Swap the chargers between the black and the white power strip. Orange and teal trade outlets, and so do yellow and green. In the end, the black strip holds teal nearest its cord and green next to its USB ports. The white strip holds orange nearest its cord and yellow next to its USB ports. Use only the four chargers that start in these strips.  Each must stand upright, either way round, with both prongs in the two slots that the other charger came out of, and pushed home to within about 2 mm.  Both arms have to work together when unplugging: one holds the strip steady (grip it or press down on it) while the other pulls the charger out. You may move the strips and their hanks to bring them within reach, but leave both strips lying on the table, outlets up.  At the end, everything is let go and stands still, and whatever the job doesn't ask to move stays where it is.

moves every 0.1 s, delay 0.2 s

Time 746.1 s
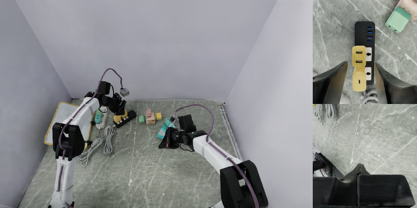C548 R504685345429564530570568521000 L450691409554573541562497422050

R493485504503498504500 L504496504
R495488503503499503500 L504497503
R497493502 L504497503
R499497500 L503497502
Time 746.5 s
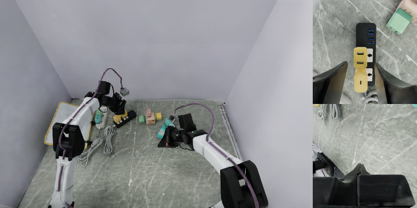C548 R503682346427562530568569523000 L450691410555573542562498422050

R499497499 L503497502
R500497499 L503497502
R500498499 L503497502
R500498499 L503497502
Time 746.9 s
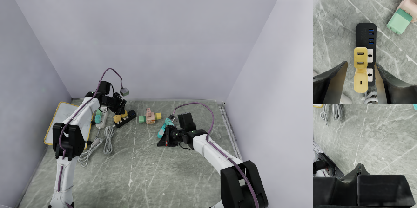C548 R503682346427561531568570524000 L450690410555573542562498422050

R500498499 L503497502
R500498499 L503497502
R500498499 L503497502
R500498499 L503498501
R500498499 L503498501
R500498499 L503498501
R500498499 L503498500
R500498499 L503498500
R500498499 L503498500
L503498500
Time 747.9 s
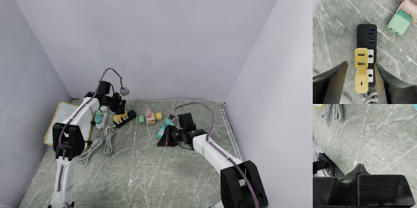C548 R502681346427561531568570524000 L450690411555572542562498422050

L503498500
L503498500
R501502499 L502498500
R501502499
